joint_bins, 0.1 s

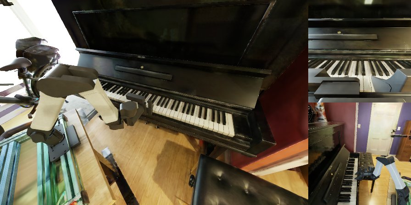R joints -30 135 51 76 -54 -7, 465 -114 21, 91 41 -9, 41 -91 0, 73. Camera 215 -486 476, 45 55 -71, 73 -68 -5

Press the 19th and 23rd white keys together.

128 127 128 128 128 128 252
